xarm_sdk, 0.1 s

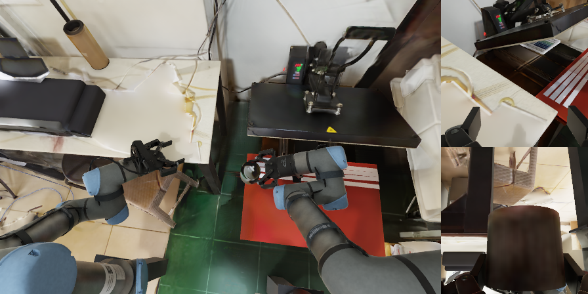R 451 -139 307, -13 87 -47, -99 -14 0, 74. L 488 139 354, 60 -67 -44, -72 -69 7, 87. Camera 195 -122 1183, 36 12 -92, 14 -99 -7
right.set_servo_cartesian([451.0, -138.7, 307.1, 179.8, 62.1, -82.1])
right.set_gripper_position(716)
left.set_servo_cartesian([488.0, 138.9, 353.8, 171.0, -63.4, -38.4])
left.set_gripper_position(847)

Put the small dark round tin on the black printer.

right.set_servo_cartesian([451.3, -139.0, 307.7, 180.1, 62.1, -81.8])
right.set_gripper_position(327)
left.set_servo_cartesian([465.8, 62.2, 334.4, 172.9, -66.6, -51.1])
left.set_gripper_position(850)
